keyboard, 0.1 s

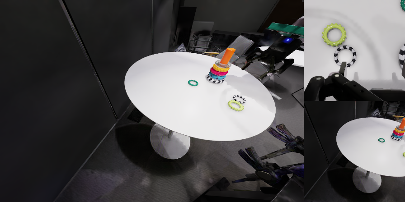R 491 246 424, -48 86 -14, -26 1 97, 88. Camera 364, 1 73 69, 100 -1 0

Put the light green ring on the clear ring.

> a3 f5 s10
